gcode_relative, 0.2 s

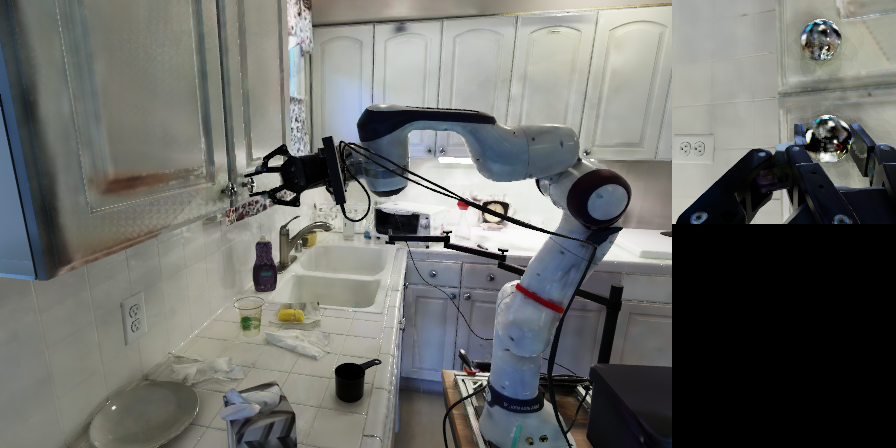R 616 90 720, 92 35 -19, 23 -6 97, 34. Camera 374 864 826, 8 -97 -23, -100 -8 0

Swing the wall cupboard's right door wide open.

G91 G1 X-39.8 Y-4.2 Z0.0 A0.0 B0.0 C3.9 S0.0
